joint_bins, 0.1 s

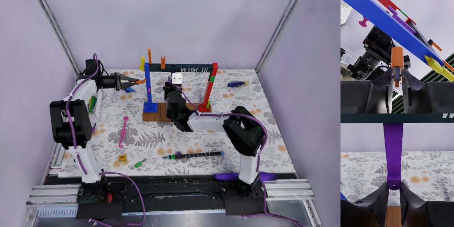R joints 49 110 67 44 51 1, 431 -4 219, 100 -2 1, -2 -100 -2, 18. L joints 4 108 84 -24 73 -82, 417 161 262, 25 -95 -21, 63 0 77, 12. Camera -199 42 899, 57 -4 -82, -3 -100 2

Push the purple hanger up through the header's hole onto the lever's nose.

128 127 129 126 128 128 0 128 128 128 128 128 128 0
